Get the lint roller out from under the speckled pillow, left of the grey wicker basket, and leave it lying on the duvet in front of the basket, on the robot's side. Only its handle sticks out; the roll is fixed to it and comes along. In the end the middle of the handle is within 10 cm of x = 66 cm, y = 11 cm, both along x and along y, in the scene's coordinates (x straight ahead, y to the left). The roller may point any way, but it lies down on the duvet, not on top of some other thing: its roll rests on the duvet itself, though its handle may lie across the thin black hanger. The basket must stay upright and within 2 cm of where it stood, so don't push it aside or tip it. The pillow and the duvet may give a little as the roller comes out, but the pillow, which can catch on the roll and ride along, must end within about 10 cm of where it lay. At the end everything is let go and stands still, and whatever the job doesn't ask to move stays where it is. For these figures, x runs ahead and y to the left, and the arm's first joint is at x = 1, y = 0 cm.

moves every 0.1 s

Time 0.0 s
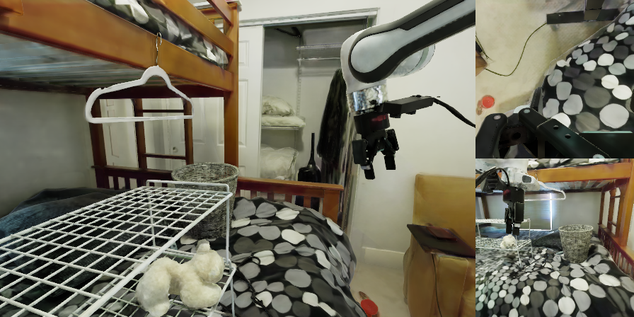C512 R595540393525596487414516452088e629457294

R492504503502500501468
R485509506505501502468
R463522515511502505471
R443534521517503507481
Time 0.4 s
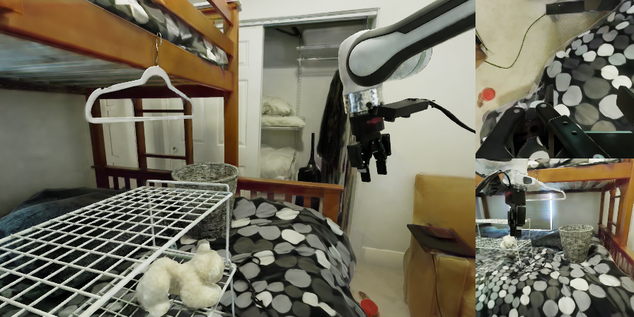C512 R589543396522597494413517453062e629457295

R430542525519503509490
R425546526519503510500
R425546528517502510500
R427545530517502510500
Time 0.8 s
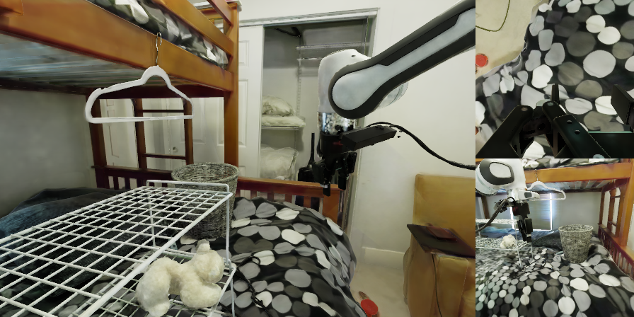C512 R567556405512598513411517458056e624456301

R429544533516501510500
R429544534515499510500
R428544535514498510500
R427544535513497510500
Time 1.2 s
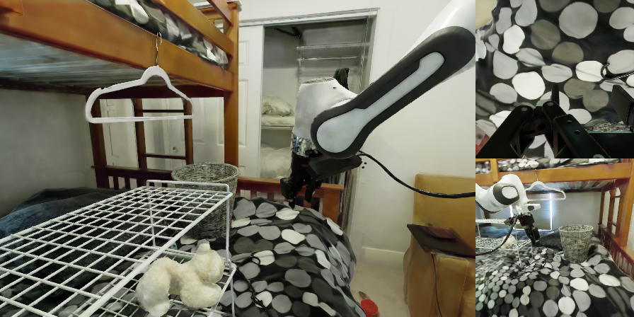C512 R546568414502596529410515459056e616457314

R425543537512497510500
R423542539511496511500
R422542541510495511500
R421543541510495511500
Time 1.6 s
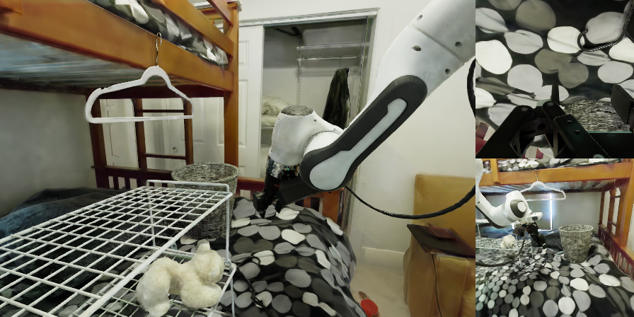C512 R526580423491591541411511456056e606462331

R419544540509494511500
R418544538509494511500
R417544538509493511500
R417544537510493511500
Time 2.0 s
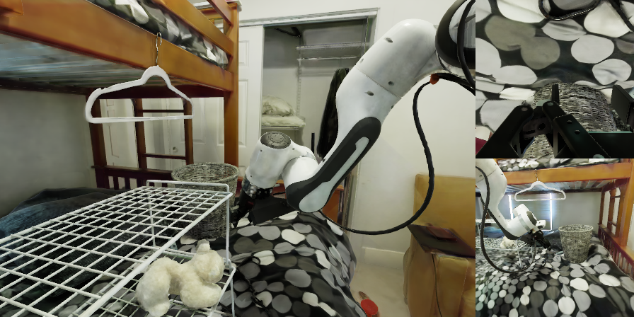C512 R504593432479585548413506451056e593474347

R416543536510492511500
R415543534511492511500
R415542532511492511500
R415541530511492511500
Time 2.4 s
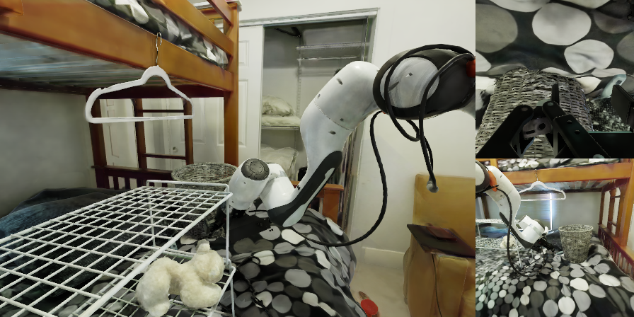C512 R483605439468578554416503446056e578491355

R423536526510492510500
R431531522509493510500
R447522518507494508500
R460514514506495506500
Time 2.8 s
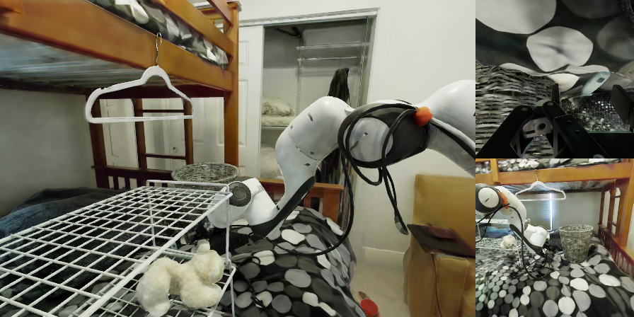C512 R466615444460572557419501442056e567508358

R474505511504496504500
R484500508503497503500
R491496506502498502500
R494496504
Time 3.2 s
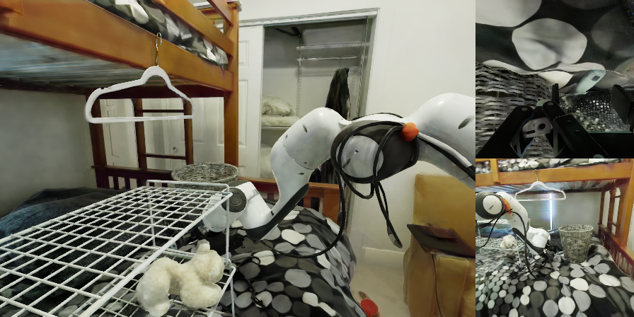C512 R462617446457570558420500440056e565514359

R496496502
R497497502
R498499501
hold
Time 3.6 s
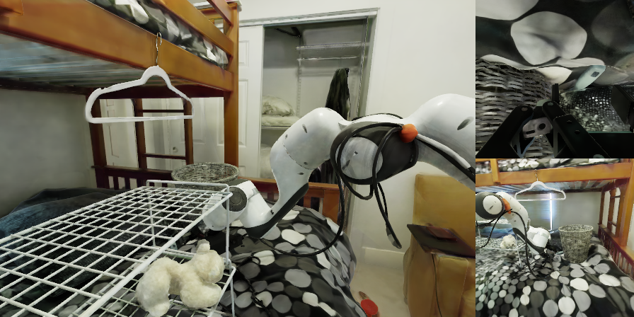C512 R461616446456569558420500439056e565514359

hold
hold
hold
hold
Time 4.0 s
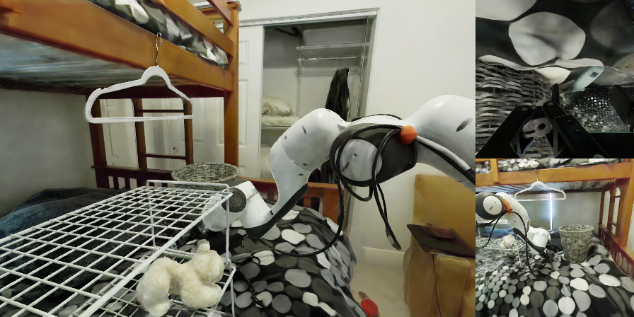C512 R461616446456569558421500439056e565515359

hold
hold
R496503502500501500489
R491506503499501501489
R480514507499503501492
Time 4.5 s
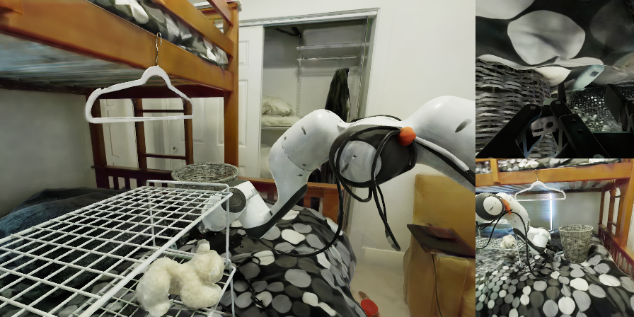C512 R460616446456568558420499440045e565516359

R471522510498504501500
R466529514498505500500
R466533517497505500500
R471533521497505501500
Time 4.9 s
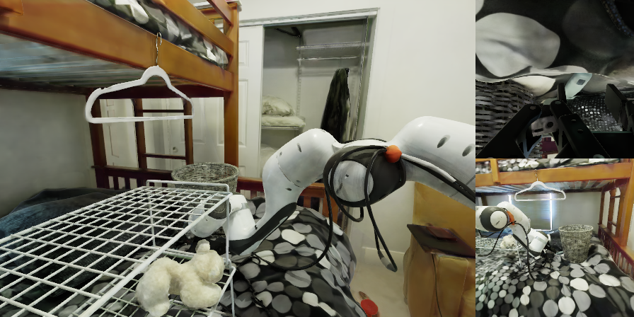C512 R450623447457569558418497443045e563528361

R476532524498504501500
R484527525499504501500
R489522524499504501500
R494516521499503500500
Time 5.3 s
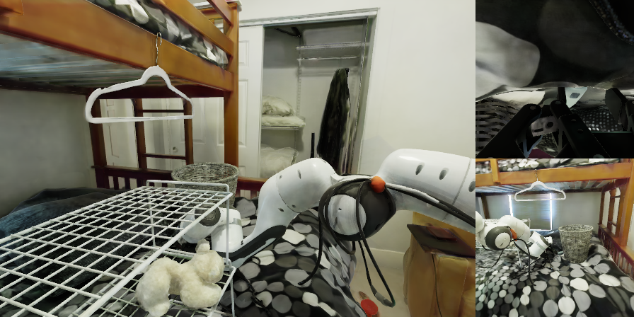C512 R443629451457569558417495445045e563546362

R499515516499503499500
R503515512499503499500
R506514510498503498500
R507514507498502497500
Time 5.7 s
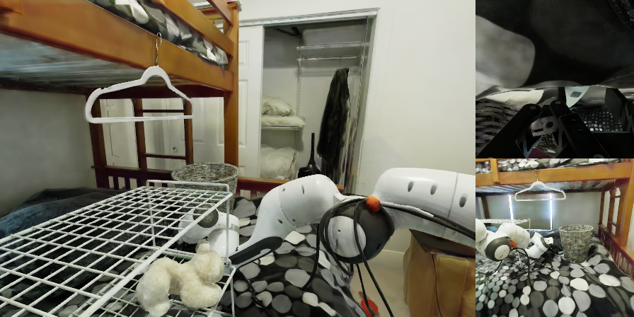C512 R442630454456568559416494445045e564556360

R508513505498502497500
R508512503498502497500
R508512502497502496500
R507512501497501496500
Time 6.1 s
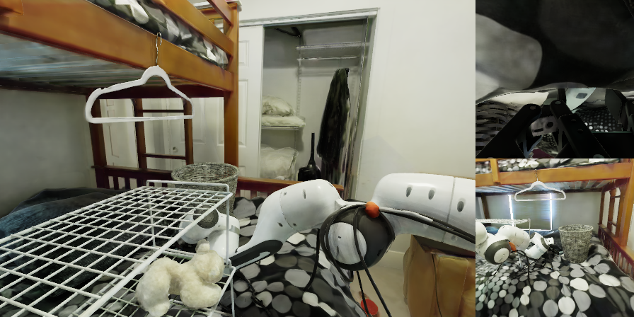C512 R443630455457568560416494447045e564559359

R505510499497501497500
R504508499
R503506499
R502505499
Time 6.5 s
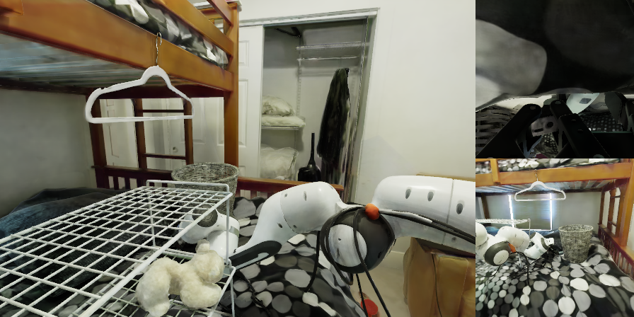C512 R443632455459569559415494447045e564560359

R502505499
R502504499
R502504499
R502504498
R502504499
R502504499
R502504499
R502504499
R502504499
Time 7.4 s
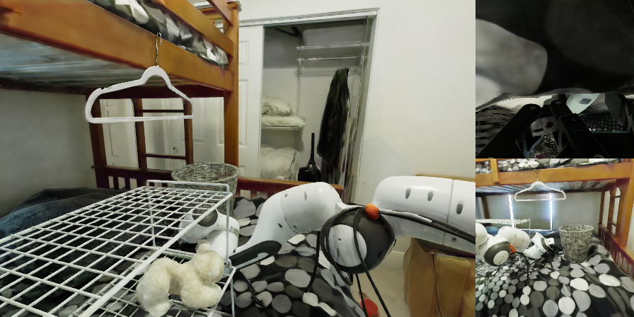C512 R443632455459570559415495447045e564560358

R502504499500500499460
R502504499500500499460
R501504498500500500460
R500503497499500500468
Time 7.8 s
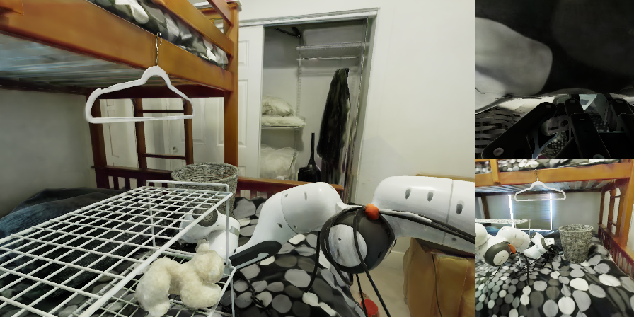C512 R444632456459570559415495447023e564560359

R499502497499500500477
R499502497499500500479
R499502497499500500479
R499502497499500500479
R499502497
R499502497
R499502497
R499502497
R500501497
R500501496
R502497494
R503494493499500501490
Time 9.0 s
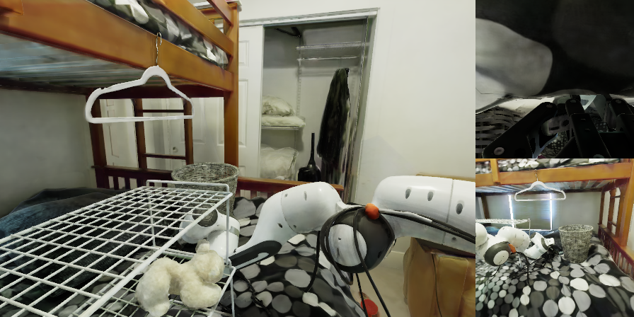C512 R444632455459570559415496447022e564559359

R505491490498501502490
R508488489497501502490
R510485489497501502490
R512483489497501502490
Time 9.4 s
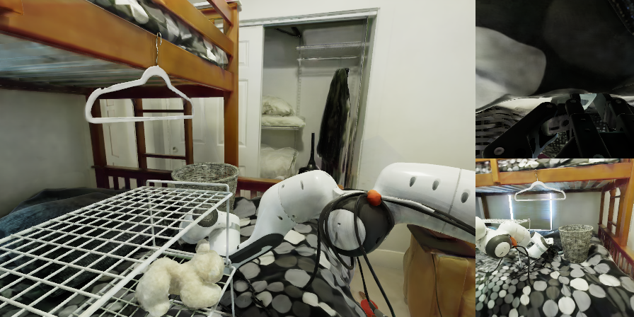C512 R444631454459570559415494448022e564551361

R512483490497500502490
R511484491
R509486494
R508487496
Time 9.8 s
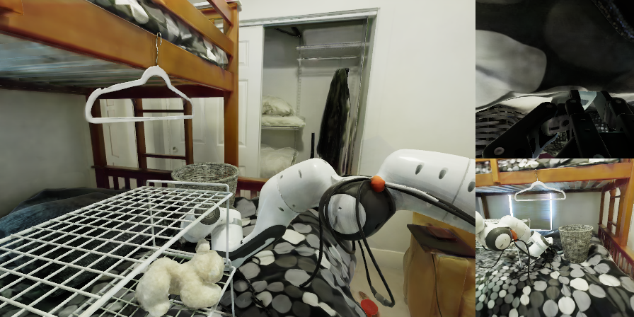C512 R446630452459571558415493449022e564544362

R507488497
R506489498
R505489498
R505490499
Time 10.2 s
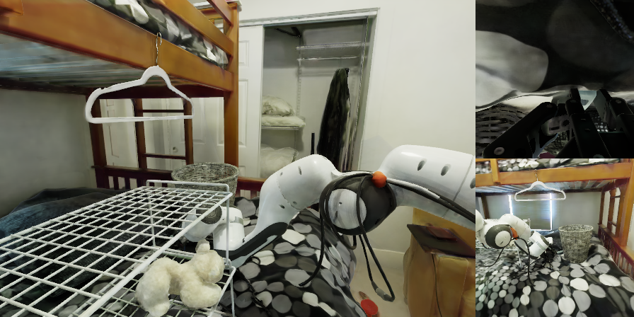C512 R446629451458571557415492448022e564542363

R504491499
R502492500
R501494500
R499497500
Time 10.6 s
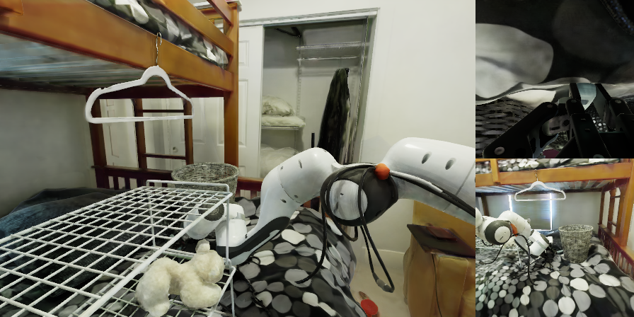C512 R448627451458571557415491448021e564538363

hold
R498500500
R498501501
R498500501
R498500501
R498500501
R498500501
R498500501
R498500501
R498500501
R498500501501500500518
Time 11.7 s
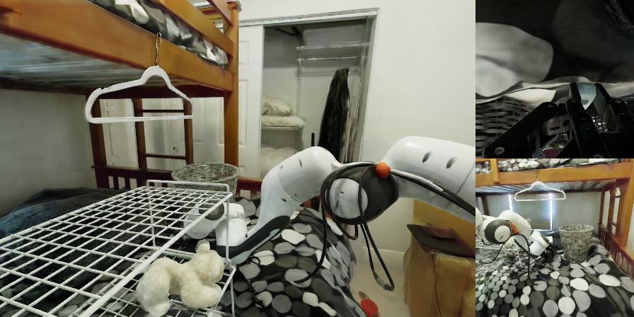C512 R448627451458571557415491448021e564537363

R498500501501500500518
R498501501501500500518
R499502500500501500510
R500504500
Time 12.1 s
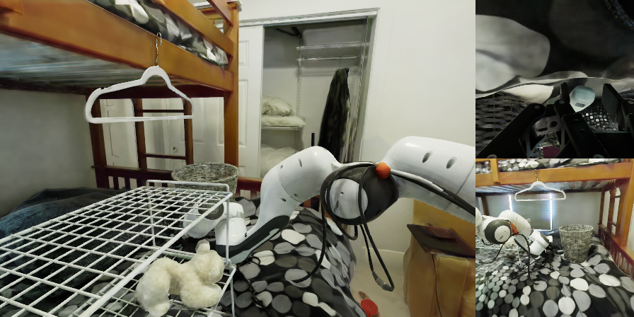C512 R447626451458570557415491448039e564537363

R501505500
R501504501
R501503501
hold
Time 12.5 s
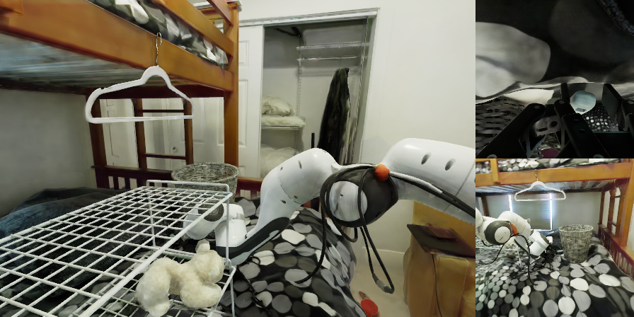C512 R447627451458570557415491448039e564538363

hold
hold
hold
R499500503
R497500505
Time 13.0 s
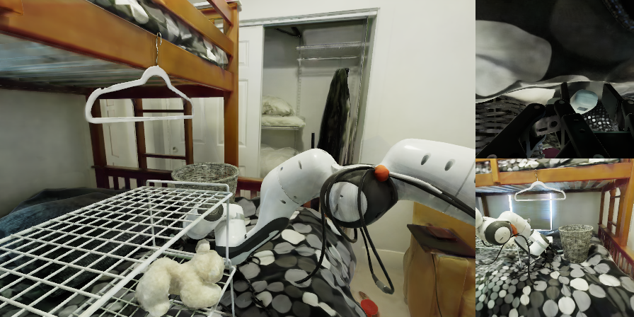C512 R447626452458570558414491449039e564539363

R493500510
R490500514
R490501513
R493502512
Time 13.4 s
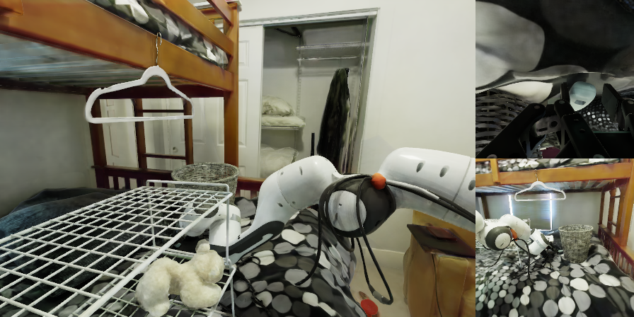C512 R444626454459571558414492450039e563544362

R497503510
R500503508
R501501507
R501500505
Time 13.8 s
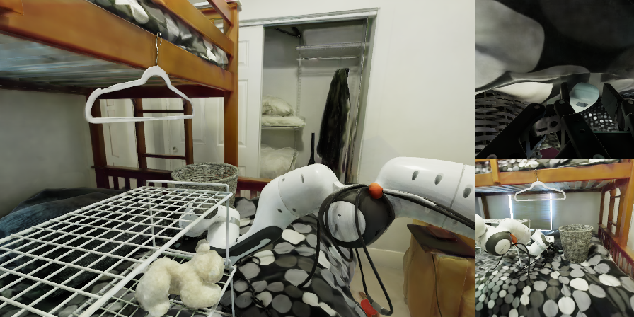C512 R444627455459570558414491450039e564549362

R501499504
R501500503
hold
hold
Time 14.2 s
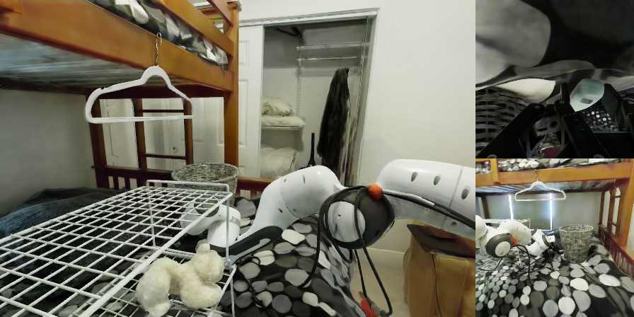C512 R444626457459570558414491449039e564550362

hold
hold
hold
hold
hold
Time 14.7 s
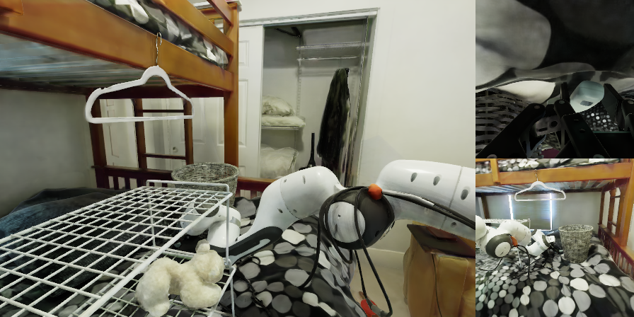C512 R444627456458571557415491449039e564551362

R500499499500500500461
R500499499500500500461
R500499499500500500465
R500499499500500500474
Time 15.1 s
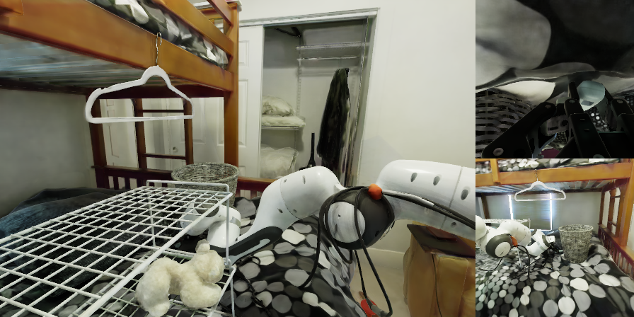C512 R444627456458571557415491449024e564551362

R500499499500500500477
R500499499500500500477
R500499499500500500477
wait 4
R502499497501499500490
R503498496
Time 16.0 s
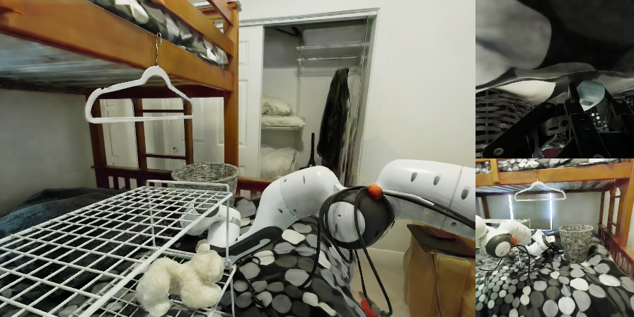C512 R444627456459570558415492449023e564550362

R508497490501497500490
R512495485501496499490
R517494479501494499490
R521493474501493498490
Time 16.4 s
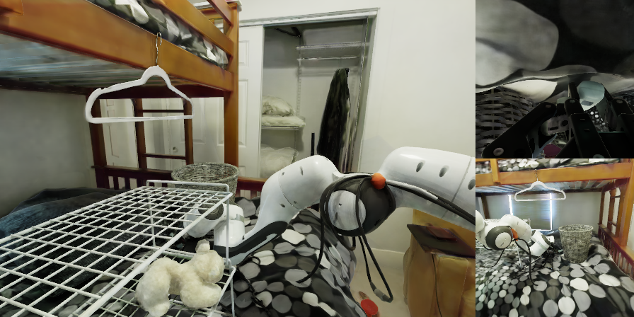C512 R447626454457569558416493446023e564542363

R524492470500492498490
R527492467500492497490
R529491468500492497490
R529491469500492497490
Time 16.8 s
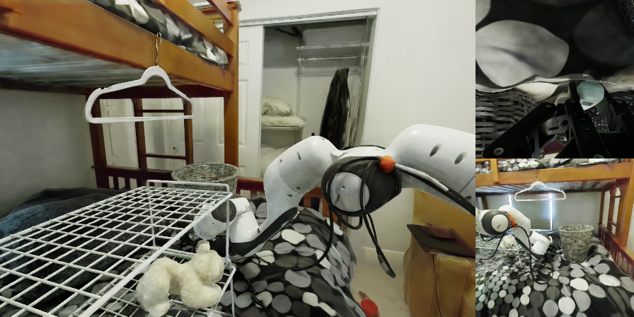C512 R453624448453568556421496439023e564529362

R528491471500492497490
R526490472500492497490
R524491475500492497490
R523491477500492497490
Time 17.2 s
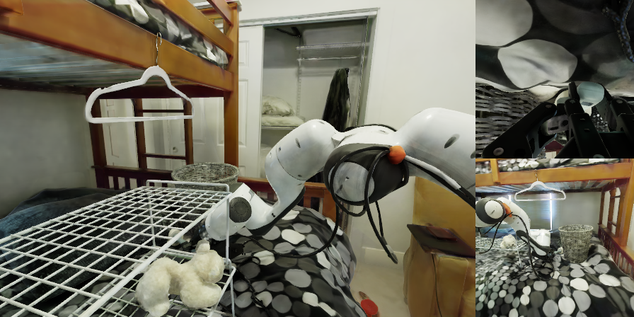C512 R461622442451569554426499433023e563520359

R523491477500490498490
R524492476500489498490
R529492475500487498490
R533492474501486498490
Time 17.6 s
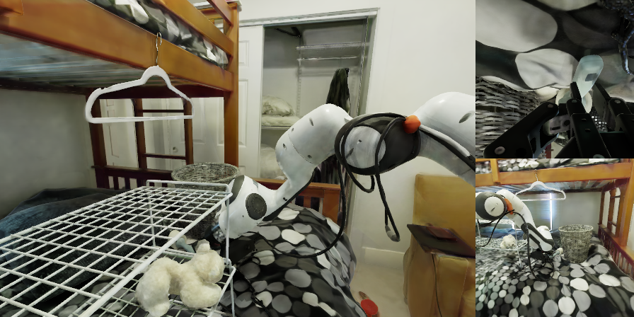C512 R469621438447570549434502425017e571512364

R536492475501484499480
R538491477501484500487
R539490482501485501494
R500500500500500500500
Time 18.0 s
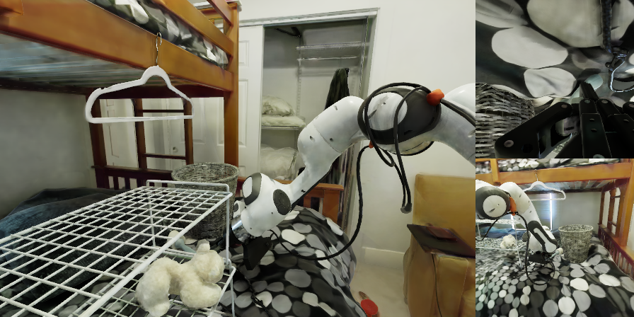C512 R482620433442571540445502417000e584505371

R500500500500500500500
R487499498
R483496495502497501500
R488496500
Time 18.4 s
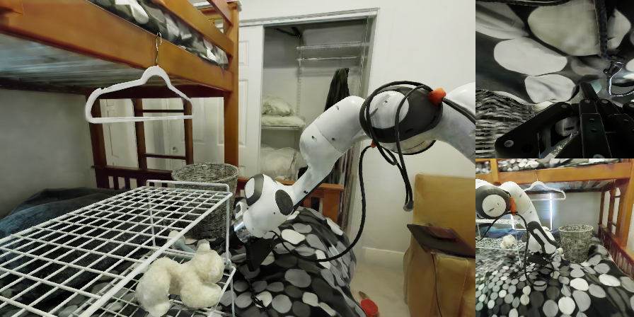C512 R482621431443572539445501417000e585505372

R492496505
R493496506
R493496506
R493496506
